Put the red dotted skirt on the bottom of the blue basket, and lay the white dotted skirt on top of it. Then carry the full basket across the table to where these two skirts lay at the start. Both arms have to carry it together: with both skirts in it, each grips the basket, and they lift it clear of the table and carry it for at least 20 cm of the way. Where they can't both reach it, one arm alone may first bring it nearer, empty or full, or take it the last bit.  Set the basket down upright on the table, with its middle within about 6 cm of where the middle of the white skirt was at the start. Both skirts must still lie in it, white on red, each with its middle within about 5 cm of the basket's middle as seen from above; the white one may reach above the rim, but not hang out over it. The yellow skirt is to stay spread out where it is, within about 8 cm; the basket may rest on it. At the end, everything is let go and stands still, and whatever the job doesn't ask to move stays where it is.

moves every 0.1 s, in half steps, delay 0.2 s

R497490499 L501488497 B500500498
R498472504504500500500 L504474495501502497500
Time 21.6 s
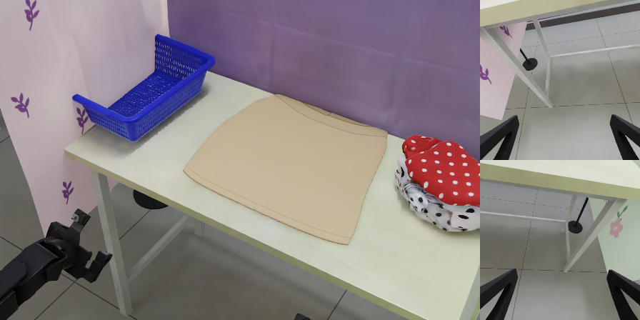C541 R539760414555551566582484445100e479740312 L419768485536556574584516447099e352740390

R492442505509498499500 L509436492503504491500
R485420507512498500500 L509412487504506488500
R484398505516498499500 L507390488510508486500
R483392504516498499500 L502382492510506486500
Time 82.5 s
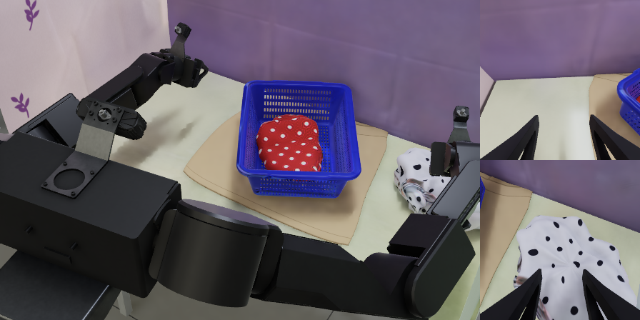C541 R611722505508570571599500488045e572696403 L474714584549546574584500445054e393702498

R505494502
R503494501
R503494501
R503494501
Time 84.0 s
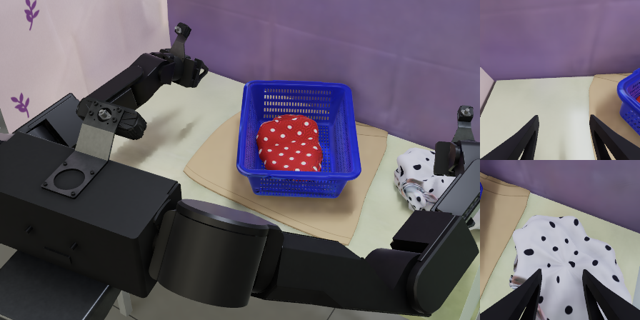C541 R613722505508571570599500488045e572694404 L474714584549546574584500445054e393702498

R477570527485498506500
R473564523491496504500
R478552516495498504500
R481534511496498502460
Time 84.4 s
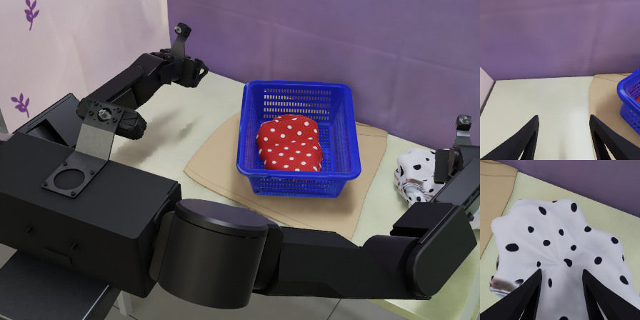C541 R615731506509578562599499487045e572692409 L474714584549546574584500445054e393702498

R478532509494496502460
R476528510494496502468
R477530508494498502488
R477528508494496502489
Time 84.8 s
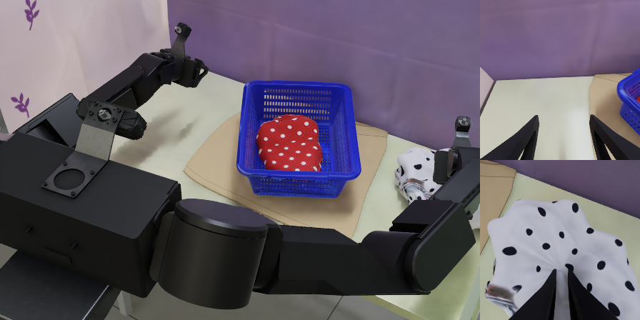C541 R615732507509577563599499487013e572691411 L474714584549546574584500445054e393702498

R475528508494496502489
R479524507497498503489
R481510506
R482498503501498502490
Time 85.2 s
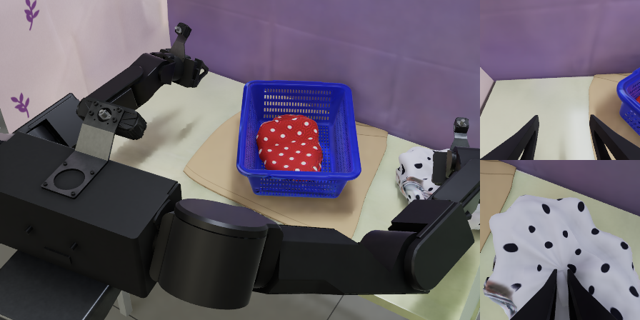C541 R615733507509578562599499487011e572691411 L475714584549546574584500445054e393702498

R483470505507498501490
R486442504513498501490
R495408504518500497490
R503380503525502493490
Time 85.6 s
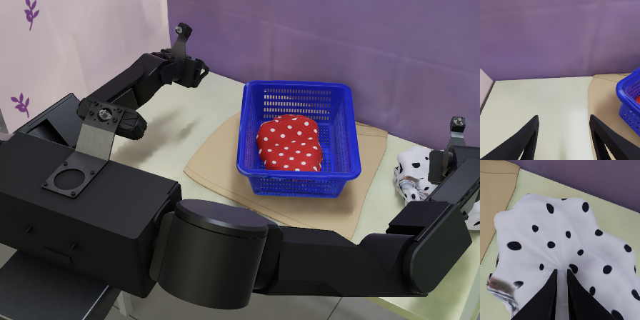C541 R612732507507578562599501488011e571693410 L475714584549546574584500445054e393702498

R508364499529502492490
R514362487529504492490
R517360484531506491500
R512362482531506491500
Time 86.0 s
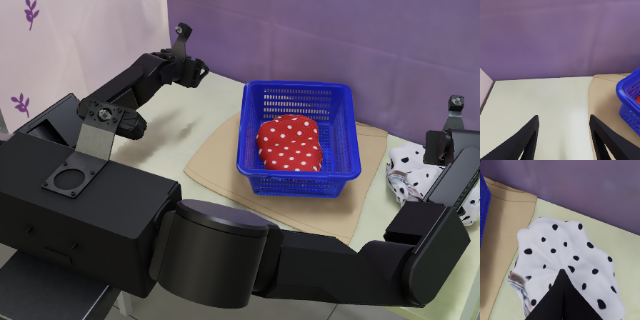C541 R608719510507572570599502488000e571695408 L475714584549546574584500445054e393702498

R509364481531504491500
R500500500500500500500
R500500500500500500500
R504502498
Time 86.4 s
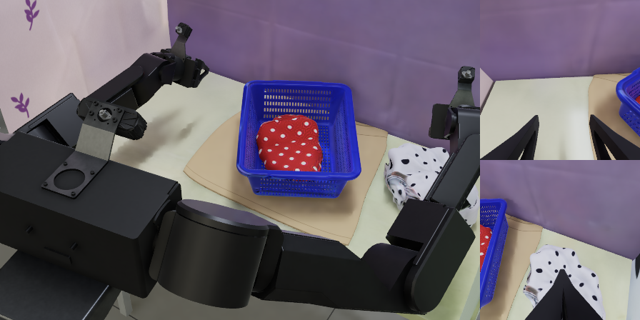C541 R608696510510558581599502487000e572695404 L475714584549546574584500445054e393702498

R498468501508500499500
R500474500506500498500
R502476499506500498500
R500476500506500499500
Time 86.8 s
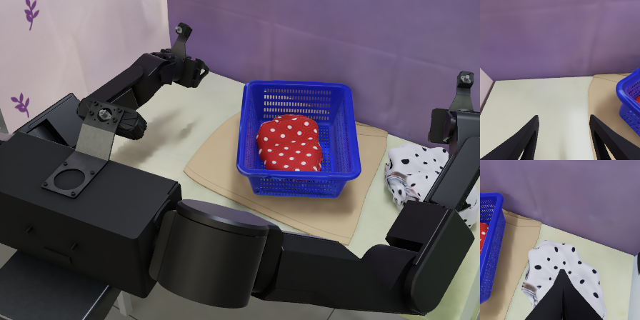C541 R608700509510560579599502486000e572696404 L475714584549546574584500445054e393702498

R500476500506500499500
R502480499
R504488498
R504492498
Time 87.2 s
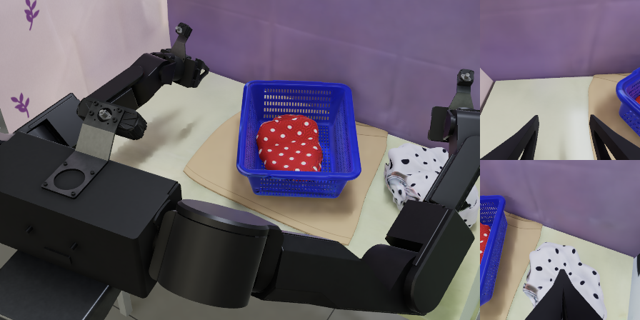C541 R608699509510559580599502486000e572696404 L475714584549546574584500445054e393702498

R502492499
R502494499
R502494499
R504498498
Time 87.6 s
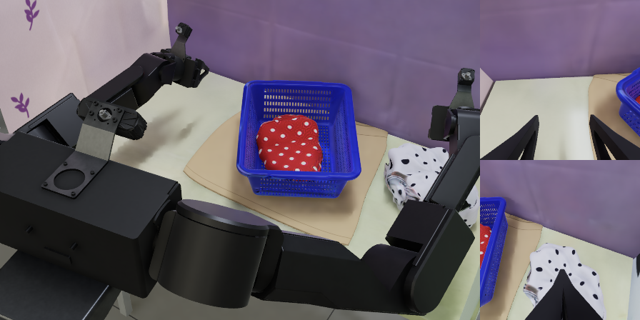C541 R608698509510558581599502486000e572696404 L475714584549546574584500445054e393702498

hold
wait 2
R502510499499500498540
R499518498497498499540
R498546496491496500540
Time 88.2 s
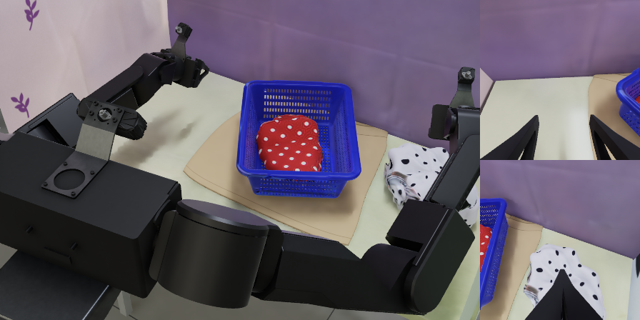C541 R608697510510558581599502486000e572696404 L475714584549546574584500445054e393702498

R498570494487496499527
R499588492485496500514
R496596491483496501506
R498590490483498501500
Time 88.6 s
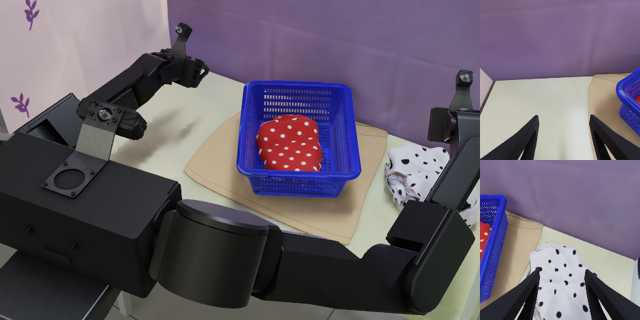C541 R607701510508559580599501489052e572696404 L475714584549546574584500445054e393702498

R497560493487498501500
R495552493489498500500
R493552494491496500500
R495558493489496500500
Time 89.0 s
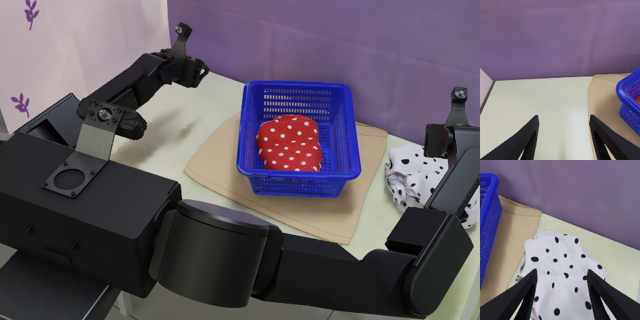C541 R608710509507563577600501490055e571697404 L475714584549546574584500445054e393702498

R494556492487498501500
R495550493489500500500
R493544494491498500500
R491546495491498500500
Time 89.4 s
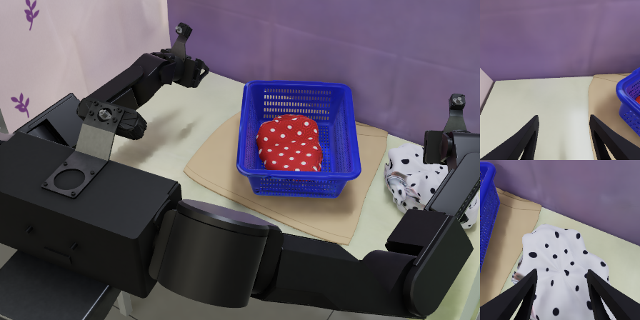C541 R608714508506565576600500492055e571697404 L475714584549546574584500445054e393702498

R491548495491498500500
R489546496492498501500
R490540498492498501500
R490532498494498501500
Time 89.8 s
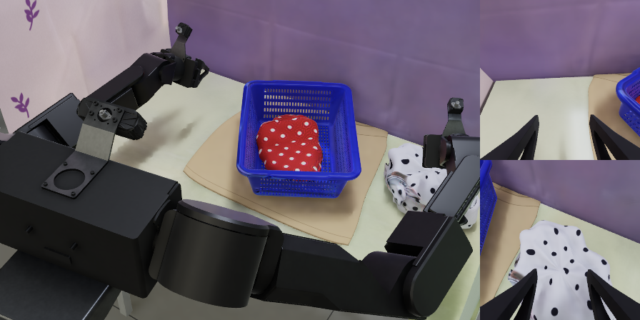C541 R608717508506566575600499492055e571697403 L475714584549546574584500445054e393702498

R489528500494498501500
R489528500494498501500
R489528500494498501500
R489522500
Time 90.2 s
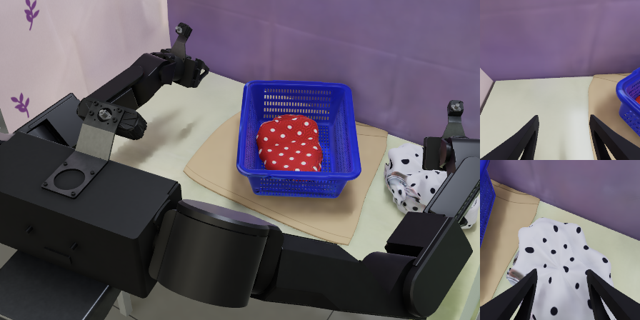C541 R608719508506567574600500492055e571697403 L475714584549546574584500445054e393702498

R493516499
R497508499
hold
hold
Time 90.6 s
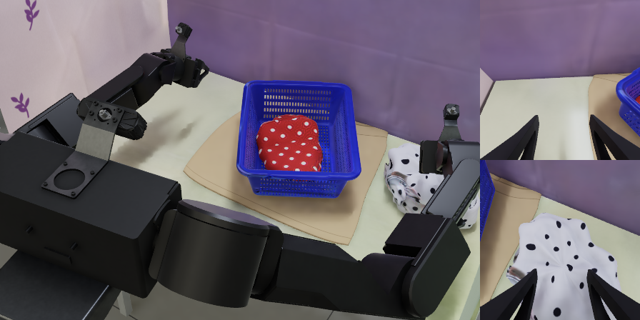C541 R607722508506569573600500493055e571697404 L475714584549546574584500445054e393702498

hold
R499510503498500501500
R500518504494500501500
R500534511487500501500
R500538515486500502500
R503520516492500501500
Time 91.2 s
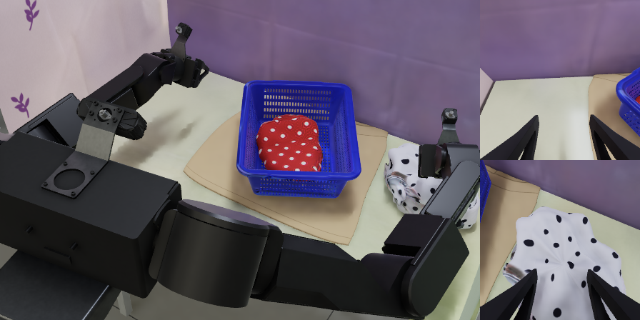C541 R607725507505571571600500493055e570698404 L475714584549546574584500445054e393702498

R506516513494500501500
R506516508
R504516509496502502500
R501518506494500501500
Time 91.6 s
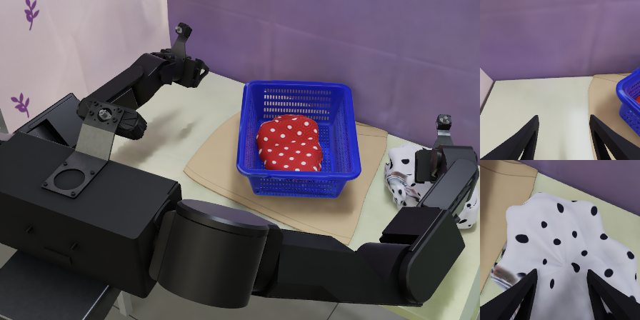C541 R606732509505577564600499493055e570696409 L475714584549546574584500445054e393702498

R500516504
R499518503
R498524501
R497528499
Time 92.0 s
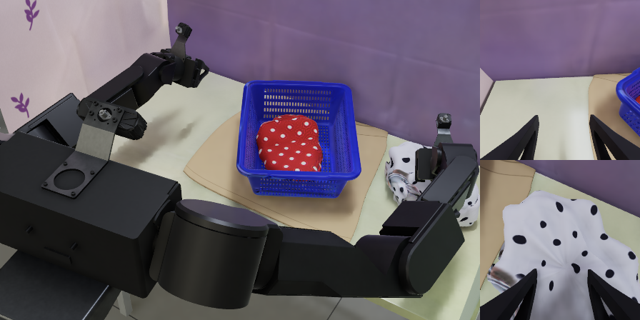C541 R607733511505577563600499493055e570694412 L475714584549546574584500445054e393702498

R495532498
R496534495494500502500
R495532493493500503460
R492532492493502503460
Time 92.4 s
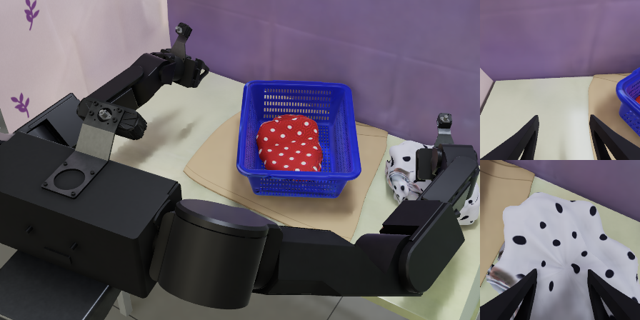C541 R608733512506576565600498493055e570694412 L475714584549546574584500445054e393702498

R495534489493502503460
R498534486493502503468
R498532486493502503468
R498532486493502503468
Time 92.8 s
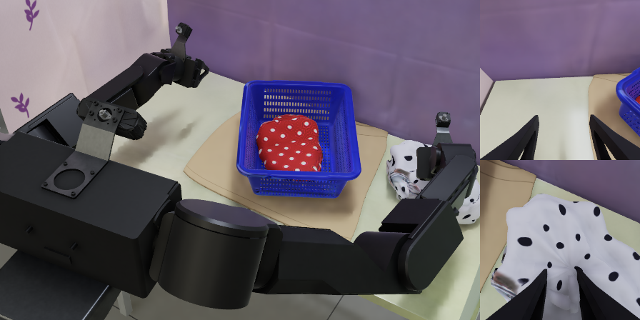C541 R607733513505576565600499494033e570693413 L475714584549546574584500445054e393702498

R498532486493500503490
R498532486493500503490
R500532485493502503490
R500530485492502501490
R498530486492502501490
R498530486492502501490
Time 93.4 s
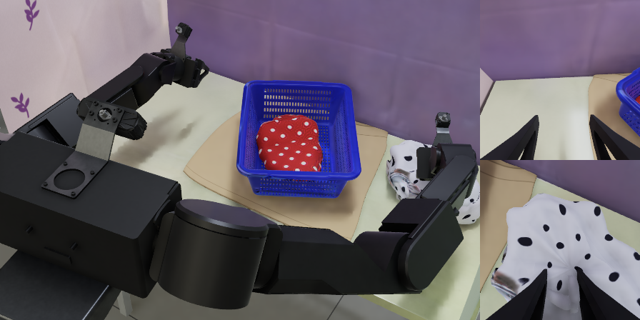C541 R607733513505576565600499494033e570693413 L475714584549546574584500445054e393702498

R498530486493502503490
R498530486494500502490
R498532486493500503490
R498532486493502503490
R500530485492502501490
R498530486492502501490
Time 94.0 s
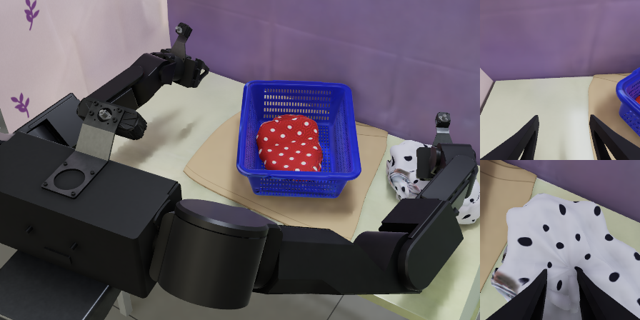C541 R607734513505576565600499494033e570693413 L475714584549546574584500445054e393702498

R498530486492502501490
R498530486494502502490
R498530486494500502490
R499526487493500503490
R500524489492502501490
R501512493494502501490
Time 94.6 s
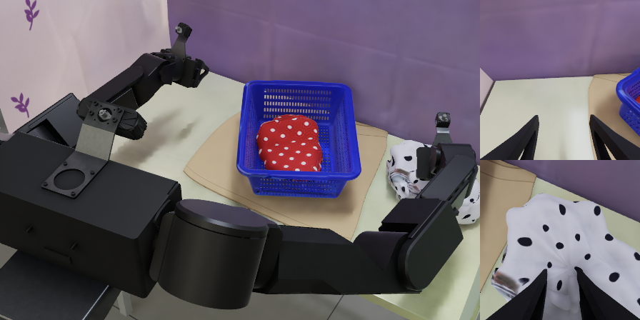C541 R607734513505576565600499494033e570693413 L475714584549546574584500445054e393702498

R502502495494502502490
R501488497
R503476501500500500490
R502466504504500500490
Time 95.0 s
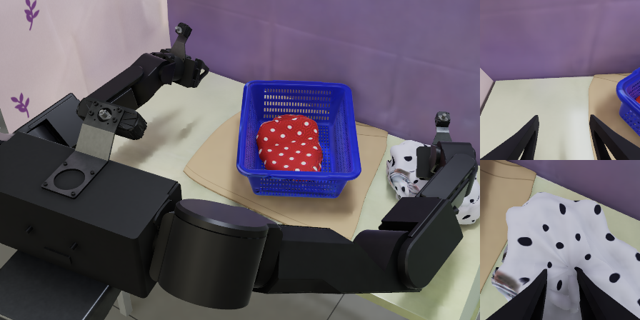C541 R607734513505577563600499494033e570693414 L475714584549546574584500445054e393702498

R502452504508500499490
R504444505512500497490
R506436504514500498490
R510430502514502498490
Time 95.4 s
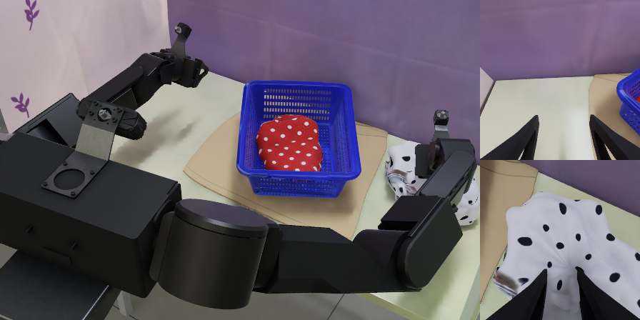C541 R606733512504579561600500494033e570693414 L475714584549546574584500445054e393702498

R515426500514504496490
R519438498514502496490
R523450497511502495490
R525460493507504497490
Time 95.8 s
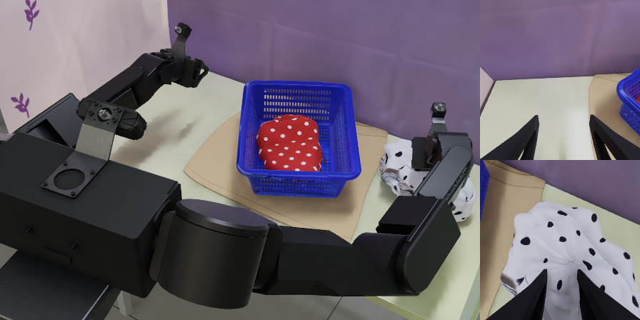C541 R603727514503577564600501495033e569695413 L475714584549546574584500445054e393702498

R525460493507504497490
R525458493509504496490
R524460494507504497478
R519472494506502498500
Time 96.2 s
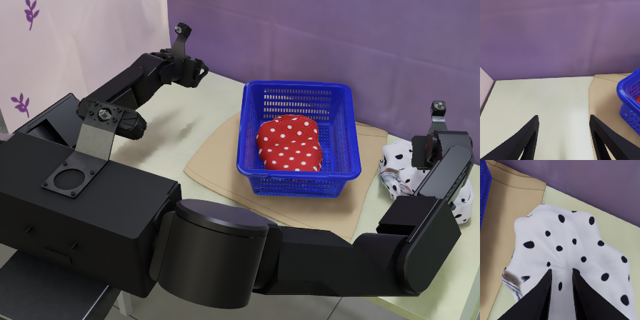C541 R603726514503576565600500495012e569694412 L475714584549546574584500445054e393702498

R506486499
R503490503
R503490501
R503494501
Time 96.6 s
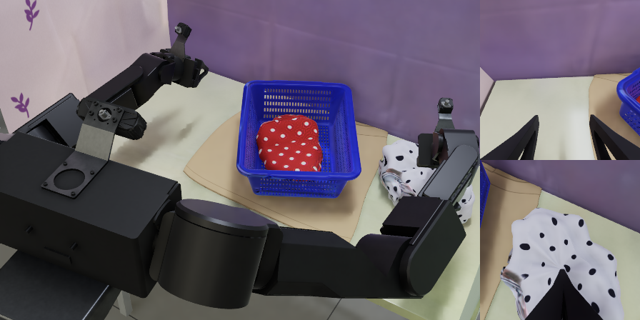C541 R606723512505575566600500494000e570694411 L475714584549546574584500445054e393702498

hold
hold
hold
hold
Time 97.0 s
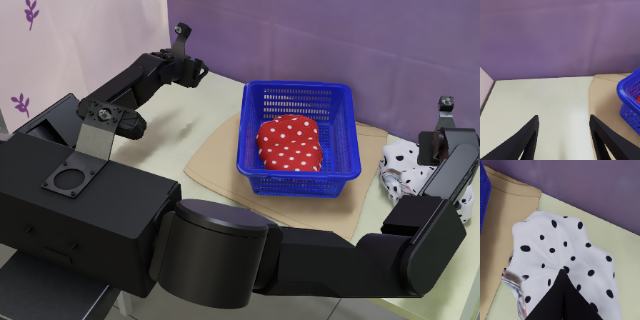C541 R606722513505574567600500493000e570694411 L475714584549546574584500445054e393702498

R501500497498500501540
R500502496498498501540
R498502490496496500537
R498504481491496499517
R498516486491496499505
R496528491491494499500
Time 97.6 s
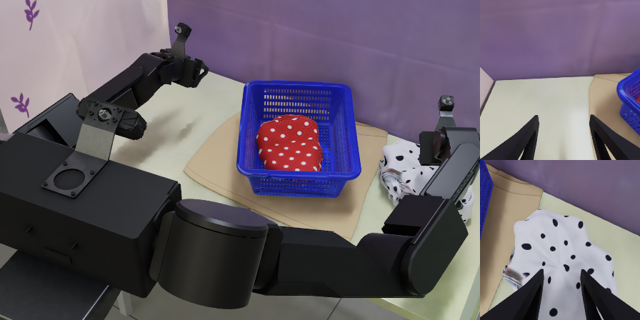C541 R606722512504575566600500495043e571693411 L475714584549546574584500445054e393702498

R496542500492496501500
R498550505494498501500
R492548508494498502500
R488542507494498502500
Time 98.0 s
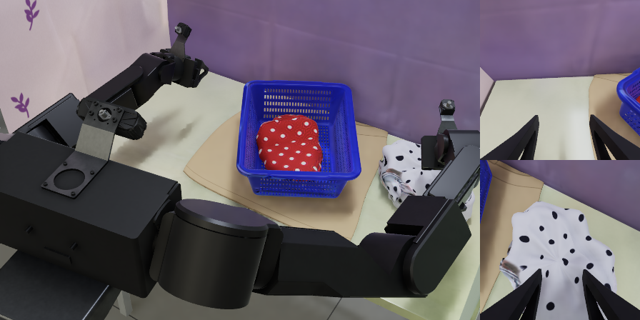C541 R607724510502577564600499498045e571692410 L475714584549546574584500445054e393702498

R482536510
R477534512
R477532512
R475536513494496502500
